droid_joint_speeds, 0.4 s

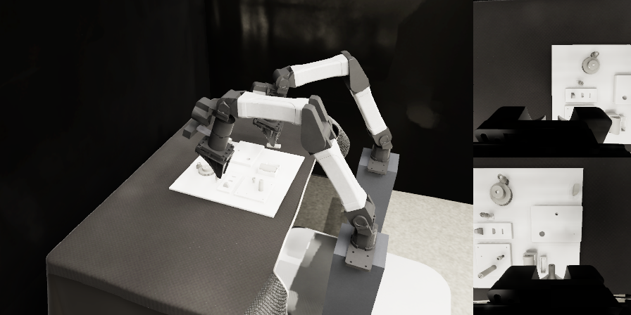R joints 28 121 109 -65 6 28, 374 -49 96, 25 1 -97, 0 -100 -1, 12. L joints -1 125 122 -69 1 0, 452 242 126, 31 -1 -95, -1 -100 1, 26. Camera 22 1153 819, 33 -78 -53, -92 -39 0

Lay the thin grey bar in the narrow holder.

[0.07, 0.12, 0.04, 0.05, 0.00, 0.07, 1.00, 0.00, 0.00, 0.00, 0.00, 0.00, 0.00, 0.64]
